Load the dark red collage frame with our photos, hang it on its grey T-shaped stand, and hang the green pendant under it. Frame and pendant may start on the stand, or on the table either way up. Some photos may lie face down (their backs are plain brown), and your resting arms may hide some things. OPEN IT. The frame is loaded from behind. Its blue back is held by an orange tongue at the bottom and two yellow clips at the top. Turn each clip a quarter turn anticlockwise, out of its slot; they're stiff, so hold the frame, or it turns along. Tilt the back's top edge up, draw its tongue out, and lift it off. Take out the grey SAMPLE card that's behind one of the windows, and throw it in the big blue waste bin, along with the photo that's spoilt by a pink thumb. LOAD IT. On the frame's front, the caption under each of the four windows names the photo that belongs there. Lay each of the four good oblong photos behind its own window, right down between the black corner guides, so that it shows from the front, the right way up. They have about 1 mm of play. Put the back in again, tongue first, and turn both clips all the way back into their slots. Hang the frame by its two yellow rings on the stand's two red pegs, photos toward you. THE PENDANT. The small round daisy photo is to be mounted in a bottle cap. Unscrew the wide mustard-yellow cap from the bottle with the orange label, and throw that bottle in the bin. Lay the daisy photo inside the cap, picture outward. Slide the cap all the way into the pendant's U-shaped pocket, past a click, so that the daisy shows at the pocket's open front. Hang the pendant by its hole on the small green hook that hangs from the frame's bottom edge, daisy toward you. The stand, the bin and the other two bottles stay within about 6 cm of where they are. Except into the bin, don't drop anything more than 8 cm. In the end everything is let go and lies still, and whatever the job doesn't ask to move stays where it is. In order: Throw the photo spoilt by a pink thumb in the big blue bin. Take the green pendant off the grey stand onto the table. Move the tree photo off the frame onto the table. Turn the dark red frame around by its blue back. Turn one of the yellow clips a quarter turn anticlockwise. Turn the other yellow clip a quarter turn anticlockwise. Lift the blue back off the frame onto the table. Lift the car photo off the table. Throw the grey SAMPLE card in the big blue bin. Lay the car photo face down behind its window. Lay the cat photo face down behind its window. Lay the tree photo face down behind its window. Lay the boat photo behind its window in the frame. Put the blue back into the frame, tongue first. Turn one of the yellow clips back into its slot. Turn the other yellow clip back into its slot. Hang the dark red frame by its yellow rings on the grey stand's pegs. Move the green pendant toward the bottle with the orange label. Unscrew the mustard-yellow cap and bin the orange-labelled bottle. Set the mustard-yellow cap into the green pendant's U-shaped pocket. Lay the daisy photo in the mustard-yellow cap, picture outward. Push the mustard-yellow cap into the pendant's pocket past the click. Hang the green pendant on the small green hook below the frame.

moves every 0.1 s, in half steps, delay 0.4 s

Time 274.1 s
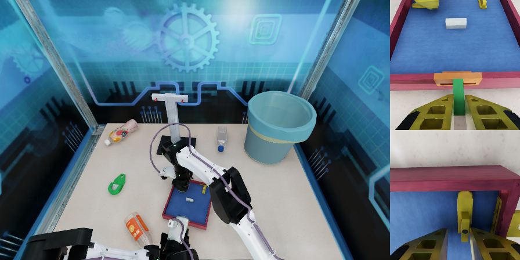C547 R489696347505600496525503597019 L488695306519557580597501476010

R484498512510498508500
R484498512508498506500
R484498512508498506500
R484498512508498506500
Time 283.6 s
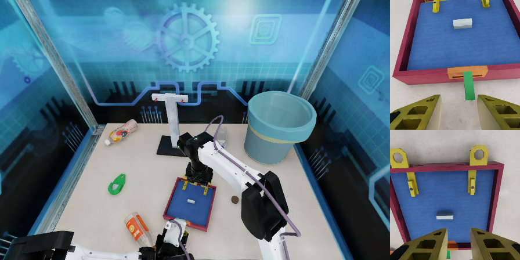C547 R506675338501600499597499474019 L485691303519560577595508470034

R532426541542460516500 L524476503488530511500
R532422544544458516500 L528472501487534509500
R539426540544456516500 L530472503487536509500
R556428533543454515500 L531468507485538511500
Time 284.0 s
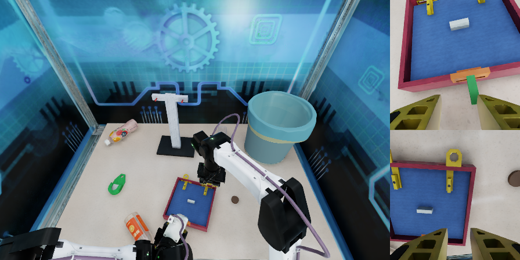C547 R516671336498600502598502482019 L484690305521566572591515461034

R539430540545460514500 L532470503488532505500
R538428542546456512500 L534470502487534506500
R542430538545454511500 L532472503487538506500
R559430533543452509500 L532468509487540509500
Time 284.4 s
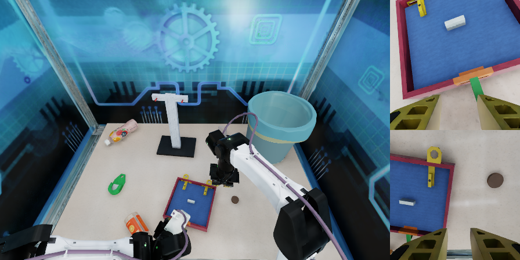C547 R527667334496600503600504491019 L484689307522572566584520450034

R543432536544458506500 L531470504490534504500
R517440536541462506500 L534470505487540506500
R495450537537466505500 L533472510482548510500
R490456536534472505500 L537470520479554516500
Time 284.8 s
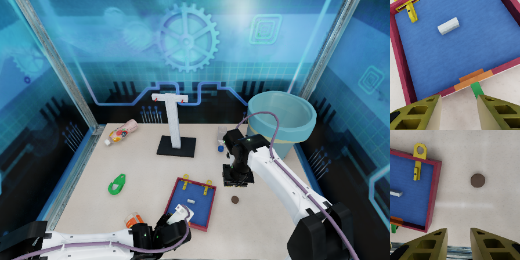C547 R536663332492599506600508500019 L485688309523577559577523440034

R490454536534476505500 L539476522478558520500
R491454538534476505500 L537492515476562524500
R491458538531480504500 L531504510473564527500
R490466536527482503500 L525506510472564525495
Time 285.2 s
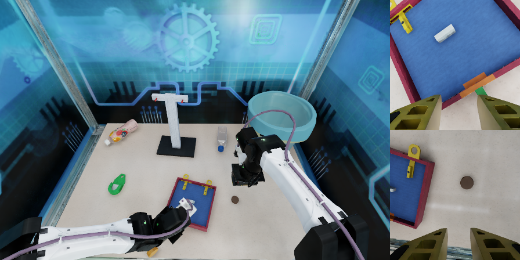C547 R542661332490599509599509507019 L486684314526582550565523428034

R492476536521486502500 L525504513472562525495
R493482534518490502500 L525506510472562525500
R494486527513496502500 L524508508472562525500
R496490517508498500500 L519514507472562525500
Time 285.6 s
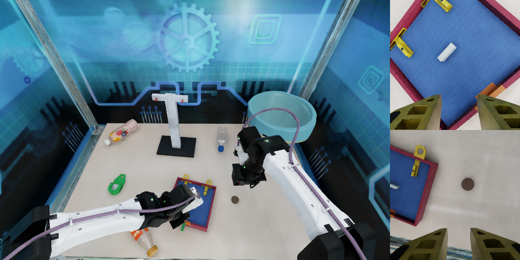C547 R541658332489598514599510513019 L489683319524589539547524415033

R500494508 L514520506470560527500
L510522505470556524500
L507522499472552523500
L503520494474546518500
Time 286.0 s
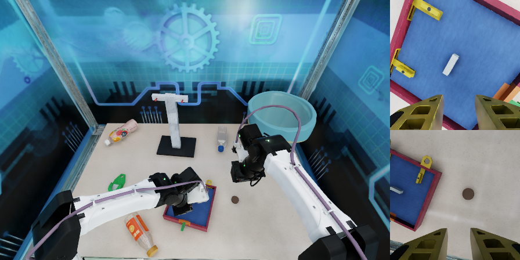C547 R540656335487597520598509519019 L492684325517595525523520405029

L504512486477534510500
L504510486480528507500
L505510488480526507500
L510514493480526507500
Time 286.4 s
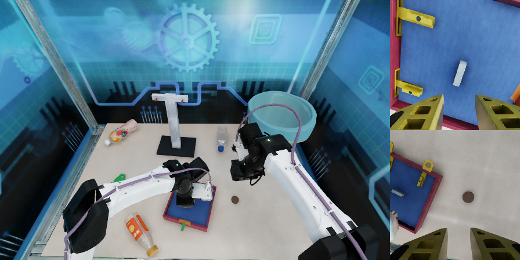C547 R540655336486597522598509520019 L493687330507599514499514401029

L510518496480526507500
L503518494480524507500
L502512490480520505500
L501508486483514502500
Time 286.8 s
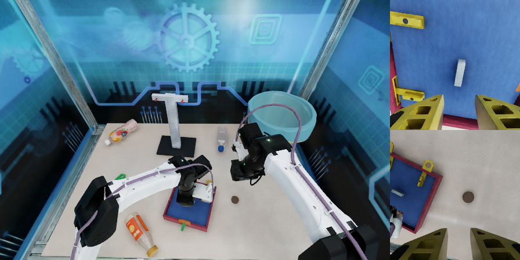C547 R540655336486597522598509520019 L494688332501600509486509401029

L504504483486510499500
L505504482487508498500
L507504483486508496500
L508504485486508496500
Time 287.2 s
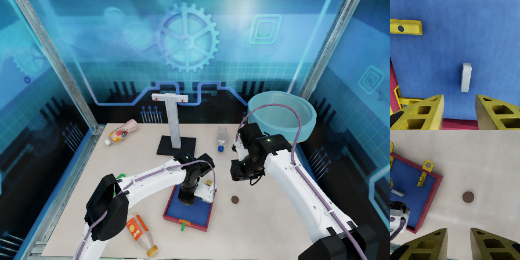C547 R540655336486597522598509520019 L494690333497600505478505402029

L508504488489506497500
L505506490492504497500
L502504493494502497500
L502502496
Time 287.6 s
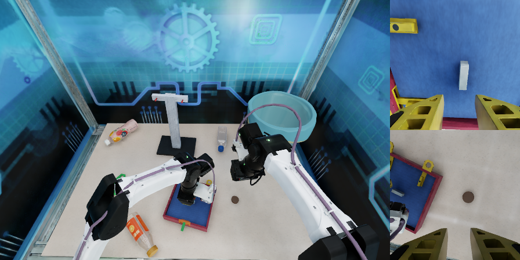C547 R540655336486597522598509520019 L494690332497600503476502403029

hold
hold
hold
hold
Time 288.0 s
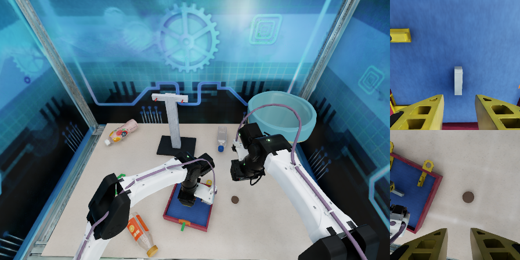C547 R540655336486597522598509520019 L494690331499600500474500403029

L504510502504500499500
L508518500506502497500
L513522502507504493500
L517516507509504492500
L518512511510504491500
L519508512509502492500
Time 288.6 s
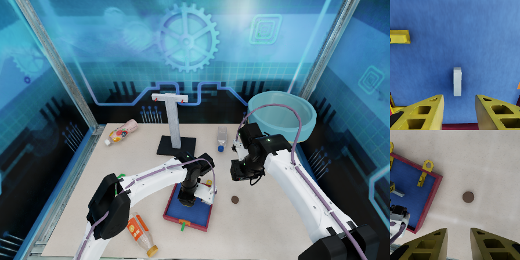C547 R540655336486597522598509519019 L494691330498600499474498403029

L517512509507502493500
L515514508507502496500
L514514506507502496500
L511512506506502497500
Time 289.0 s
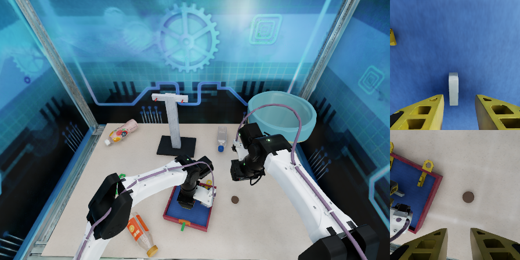C547 R540655336486597522598509519019 L494694330498600499474498403029

L510510508506502497500
L510510508506502497500
L511510506506502497500
L511510506506502497500
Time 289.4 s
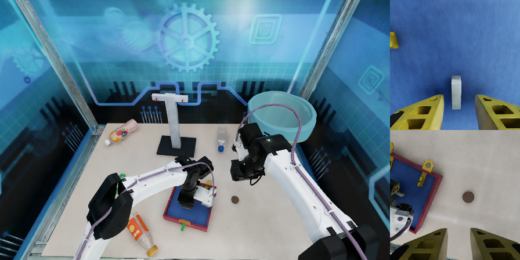C547 R540655336486597522598509519019 L494695331499600499474499403029

L508508506
L506506503
L503502503
hold
